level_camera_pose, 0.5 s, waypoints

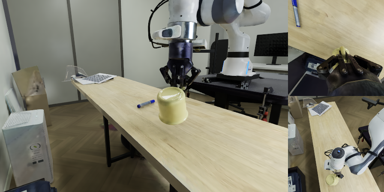R 115 134 541, -1 100 -1, 85 0 -53, 16. Camera 266, 0 26 97, 100 0 0
R529534385499600499585500447016

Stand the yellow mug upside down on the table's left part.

R536541372473593477566500425000
